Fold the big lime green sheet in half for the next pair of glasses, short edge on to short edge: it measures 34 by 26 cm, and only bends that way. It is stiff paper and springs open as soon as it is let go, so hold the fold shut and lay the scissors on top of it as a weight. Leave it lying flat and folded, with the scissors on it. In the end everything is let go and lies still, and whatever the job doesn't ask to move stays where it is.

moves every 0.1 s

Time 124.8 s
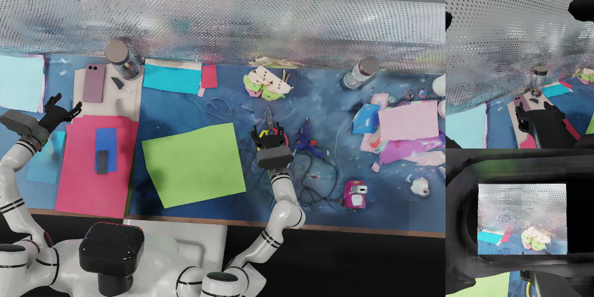C584 R537802302488557581599499515066e515765194 L378799324531555577593501462066e372765211

R495506494495500499478 L511505491499504501470
R490511489489500498478 L523510483498509502470
R486514486487498498485e512497498 L530514478497511501481
R486513487487498498500e516496497 L528513478498510501500e487496485
R493512486488499496500 L524512481498509501500e483495485
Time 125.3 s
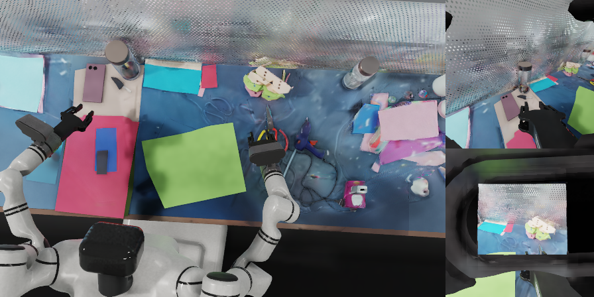C584 R532808297489572569599500516044e519764194 L391804316542558570585501448036e371764208

R493512488489499496500 L517512481498508502500
R489513488488499497500e514495506 L521513481498509503500
R489512489489499498500e517494506 L524512481498509502500e489496493
R493511489489498497500 L524513481498509501500e485495493
R493513488487499497500 L520514481498509502500
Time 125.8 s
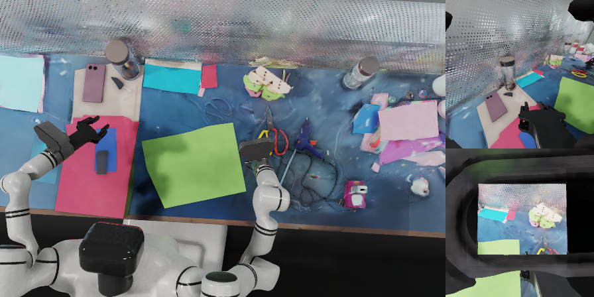C584 R527815290491585552599500516044e523762198 L403811307550562560576502435036e366762204

R490513489488499497500 L520514482498509502500
R491513490489499497500e510494514 L522514482498509502500
R490515489488499498500e511493516 L525516480497510502500e490496501
R493513490489498498500 L523515481497509502500e487495502
R493513490489499498500 L518515484499509502500
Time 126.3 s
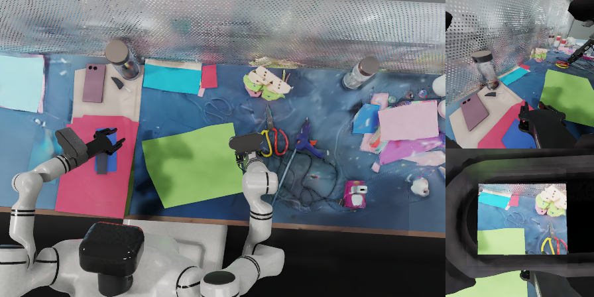C584 R522822284494594534598500518044e526760207 L415818297557566548563502423036e363761204

R491515489487499497500 L522517484499510502500
R491514491488499498500 L523515484498509501500
R490514493490499498500e502493520 L523515485498509501500e495499509
R492514492490499498500e503492519 L520516485498509502500e493498510
R494512494491499498500 L515514488499508502500
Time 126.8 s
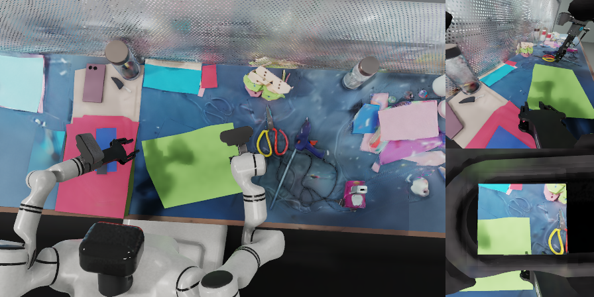C584 R518830279498599514598500519044e526757216 L426827289562569536550501413036e362761207

R496508496493500499500 L512510492500506501500
R496507497494499499500 L511509493499504501500
R496507497495499499500 L510507495499504500500e495498508
R495506498496499500500 L508507496500503500500e493497509
R497505498497500500500 L503506498500502501500
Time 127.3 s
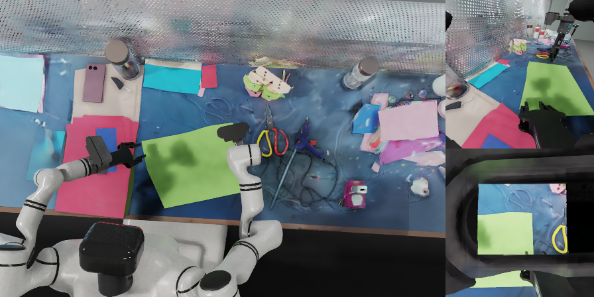C584 R517834278499600505598500519044e524755222 L431831285564570531543500410036e362761210

R497504499497500500500 L504505498500502501500
R496504499e503495507 L504504498500503501500
R496503499498499500500e504495506 L505505497
R500503499497499499500 L506505496499502500500
L504503497e495497506
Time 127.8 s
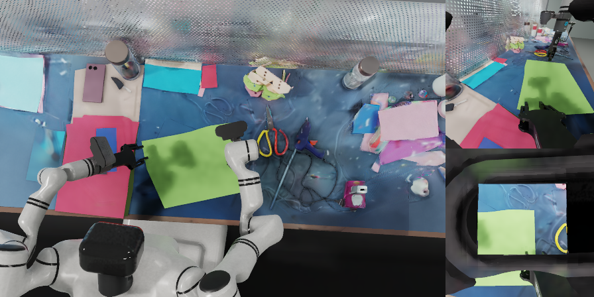C584 R516836277500600500598500519044e525754225 L433834284564571528540500409036e362761212

L502500500e493497505
L498500502
hold
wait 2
R500507500 L504506501
R501512501 L508511501
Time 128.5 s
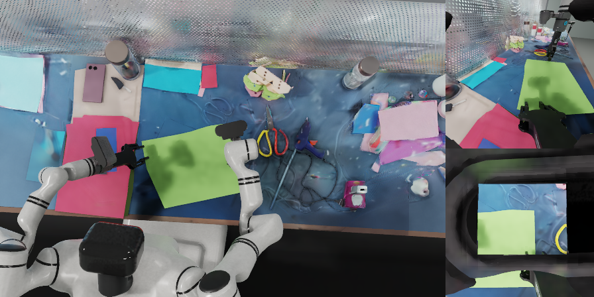C584 R516837277500600500598500520044e524754225 L433836284564571528540500408036e361761213

R501511500 L509509500
R500509500 L506508501
R500508500 L503508501
R500507500 L503507500e497498506
R500507500 L503506501e496498506
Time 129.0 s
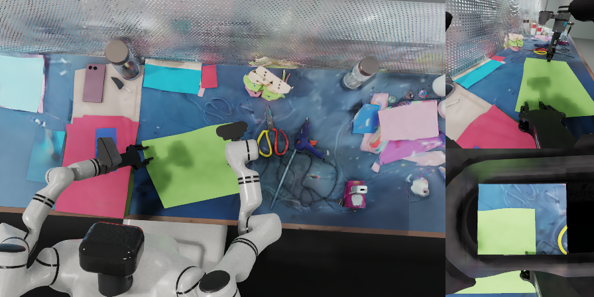C584 R517842277500600500598500519044e524754225 L435840284565571528540500408036e363761215

R499505500 L500505502
R499505500e504498500 L500505501
R499506500e504498501 L501506500
R501505500 L502505500
R501504500 L501503500
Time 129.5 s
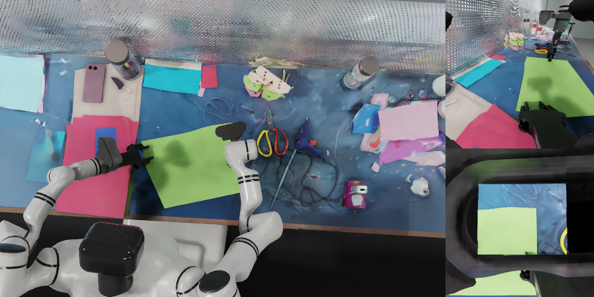C584 R516843277500600499598500520044e524753226 L436842285565571528540500408036e363761216

R501504500 L500503498e497498502
R501504500 L499503498e496498502
R501504500 L498503498
R501504500 L498503498
R501504500 L498503498
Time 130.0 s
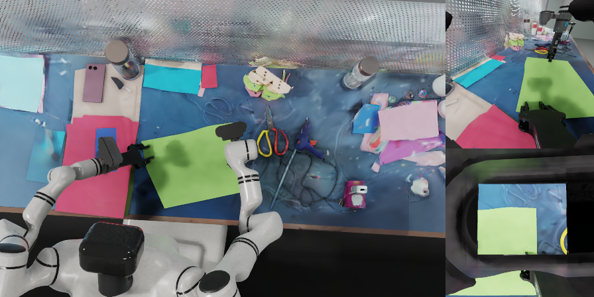C584 R516843277500600499598500520044e524753226 L436842285565570529540500409036e362761217

R501504500 L498503498
R501504500 L498503498
R501503500 L498503498
R501503500 L498503498
R501504500 L498503498
R501504500 L498503498
R501504500 L498503498
R501502500501500500460 L498503498
R501501500501500500460 L498503498
R505501500500501499468 L498503498
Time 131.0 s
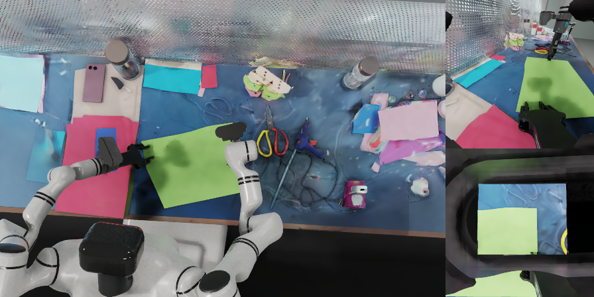C584 R516844277500600500598500520010e524754225 L436842285565570529540500408036e362761217

R502500499500501499488 L498503498
R500499500500500500492 L498503498
R501500500500500500492 L498503498
R500500499500500500492 L498502498
L498502498
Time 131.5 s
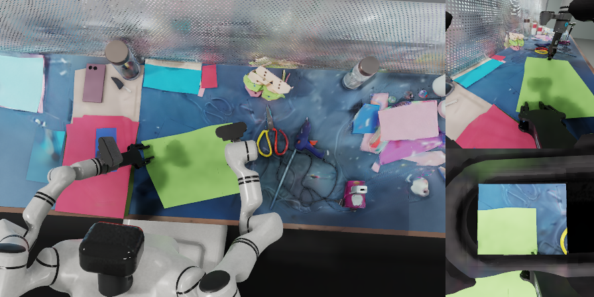C584 R516843277500600500598500520008e524754225 L436842285565570529540500408036e362761217

L498503498
L498503498
L498502498
L498502498
L498502498
L498502498
L498503498
L498503498
L498502498
L498502498
L498502498
R500493500 L498503498
R500486500 L498503498
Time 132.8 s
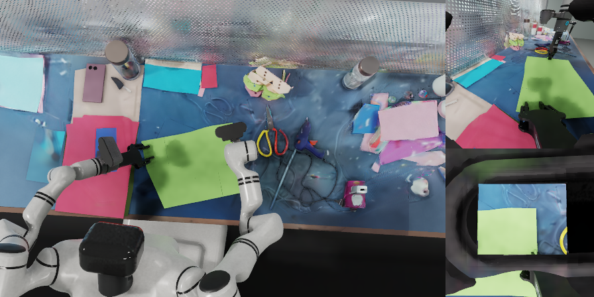C584 R516842277500600500598500520008e525754225 L436842285565570528540500408036e362761217

R496475500 L499502498
R493468499 L499502498
R495477499 L498503498
R491479499 L498502498
R485473497 L499502498e494497503
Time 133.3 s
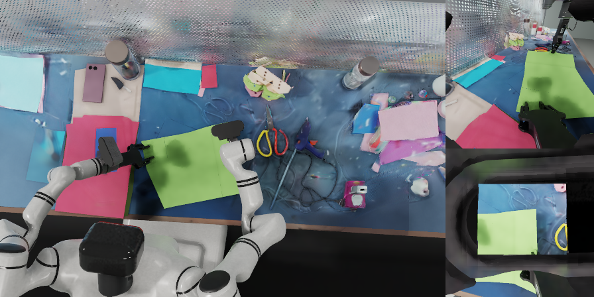C584 R514831276500600500598500519008e526753226 L436842285565571528540500408036e362761217

R483472498 L499502498e494497504
R480475497499499501492 L498502498
R475476496499499502492 L498502498
R471476495 L499502498
R468479494500499503492 L499502498
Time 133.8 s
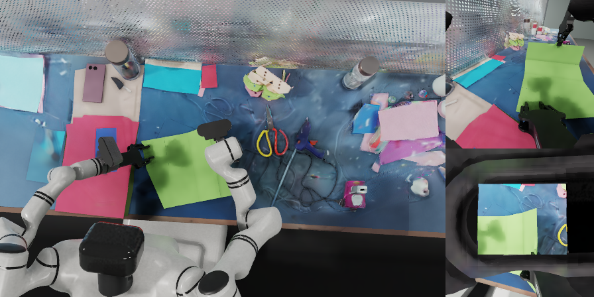C584 R502816274499600500598501519008e523751230 L436842285565571529540500409036e361760218

R465482494499499504492e497494510 L498502498
R464484494499499505492e499492511 L498502498
R477488497500498503492 L499502498
R477492496500499503492 L499502498
R468493494499500504492 L499502498
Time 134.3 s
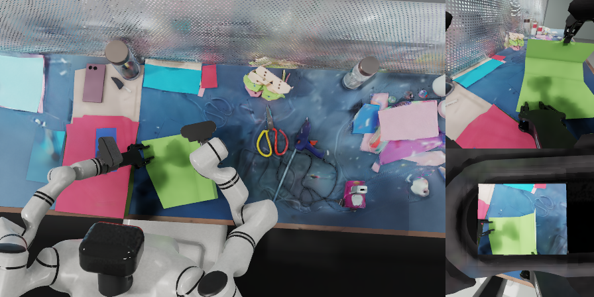C584 R487810271493600498598507519008e520750234 L436842285565571529540500409036e361760218

R461493493499499505492e494495509 L499502498e495497503
R470494494500499504492e501492509 L499502498e495497504
R473498495500498504492 L498502498
R469501494499499504492 L498502498
R461502492499499505492 L499502498
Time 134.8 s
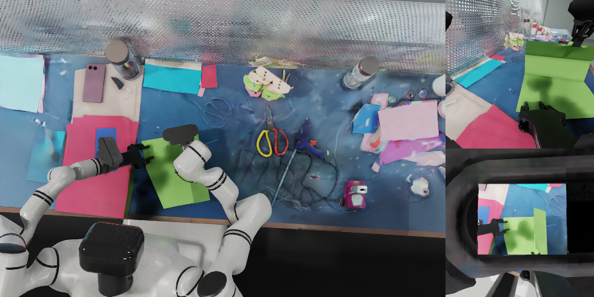C584 R473809268486599497597514519008e517749236 L436842285565571529540500408036e360759219

R470502494499499504492e497495506 L499502498
R471506494499499504492e500495506 L499502498
R471510495499499504492 L499502498
R465512493499499505492 L499502498
R476507495500500503492 L499502498
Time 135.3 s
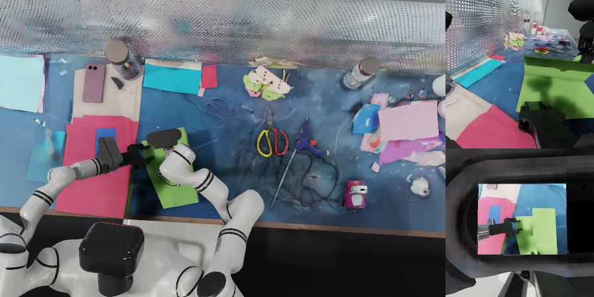C584 R458813265479598496596521519008e512750237 L436842285565571529540500408036e360759219

R478511495500500503492e497499502 L499502498
R474517494499499503492e497498503 L499502498
R475516494499499503492 L499502498
R475519494499500503492 L497498498
R474524494 L496493497
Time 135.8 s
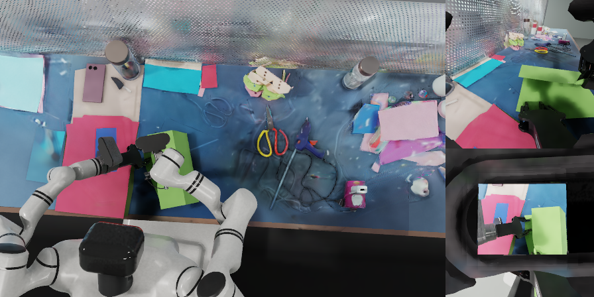C584 R446820263474597495595526519009e509751237 L436842285565571528540500408036e359759219

R484517495e498496504 L496494498
R485514497500499502492e501494507 L486492498
R487517501 L474490495
R487521499 L472487496
R486521497 L477486497
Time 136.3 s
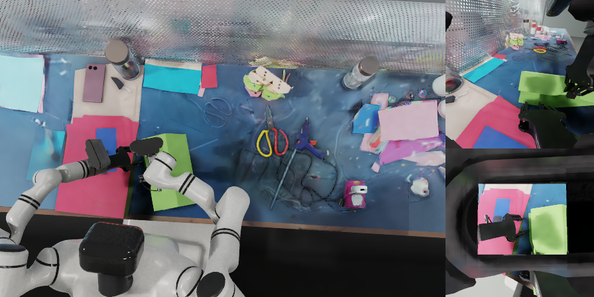C584 R438832261473596494594527519009e505751237 L426837282564572528540500408036e353756215

R490520498e496496505 L490484499
R492518499e498493508 L499485501
R495514502 L515489504
R498512502 L524493505
R497509500 L531496507
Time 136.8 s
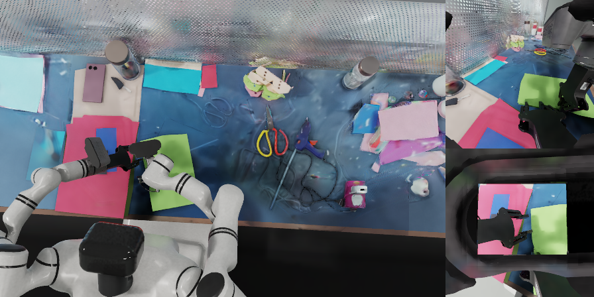C584 R436839260473596494594527519009e503750238 L428833283564572527541499409036e351755216

R498506500e502494507 L528499507
R498504500e503491509 L523501505
R500500503 L515498504
R501500503 L511501503
L509504503
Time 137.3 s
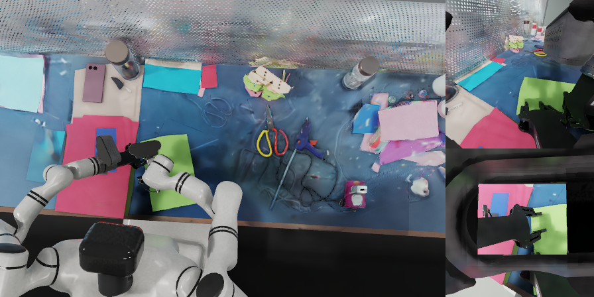C584 R436841260473596494594527519008e503748240 L436836285564572528540500408036e356757219

Re503492507 L511504502
Re503490509 L510502502
R500499503 L508500502
L506501502
L505503502
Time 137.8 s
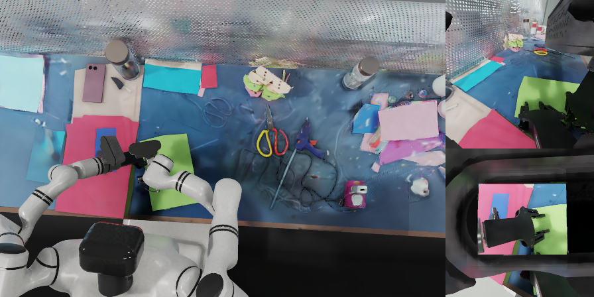C584 R435841260473596494594528519008e504746242 L438839285564572528540500408036e358759220

L504504501
Re502491508 L505501501
Re502491508 L504498501
R500499502 L504497502
L504497501
